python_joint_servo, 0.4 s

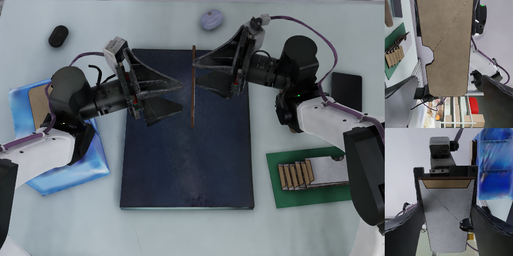R joints 18 116 65 48 -56 91, 402 -4 212, 27 96 -2, -4 -1 -100, 62. L joints -16 101 45 54 53 -90, 345 43 217, 36 -93 -2, 2 -1 100, 84. Camera -4 2 880, 39 1 -92, 2 -100 0
right.servo_j([0.318, 2.017, 1.140, 0.837, -0.982, 1.584])
right.gripper.move(0.062)
left.servo_j([-0.283, 1.758, 0.788, 0.934, 0.924, -1.564])
left.gripper.move(0.084)

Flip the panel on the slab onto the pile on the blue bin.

right.servo_j([0.319, 2.018, 1.145, 0.831, -0.977, 1.577])
right.gripper.move(0.050)
left.servo_j([-0.296, 1.758, 0.790, 0.929, 0.908, -1.563])
